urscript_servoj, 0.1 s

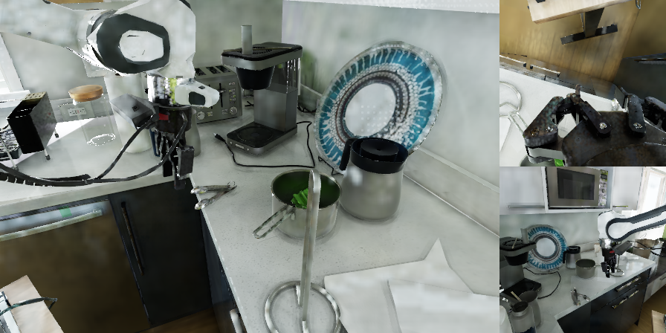R joints -4 -14 -5 -126 -3 104 4, 433 -76 175, -17 0 -99, 21 98 -4, 61. Camera 143 -567 531, 63 58 -52, 67 -75 -2
servoj([-0.0701, -0.2438, -0.0805, -2.2038, -0.0508, 1.8188, 0.0675])
rq_move(77)

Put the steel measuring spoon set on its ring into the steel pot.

servoj([-0.0638, -0.1087, -0.0568, -2.0954, -0.0148, 1.8767, 0.2326])
rq_move(76)
